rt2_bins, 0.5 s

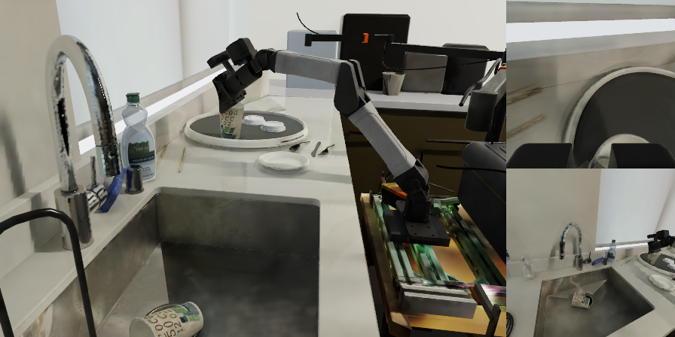R 571 -230 124, 72 -41 -56, -36 -91 20, 5. Camera 280 972 403, 15 -92 -36, -99 -16 1

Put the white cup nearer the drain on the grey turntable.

0 128 128 128 128 128 128 242
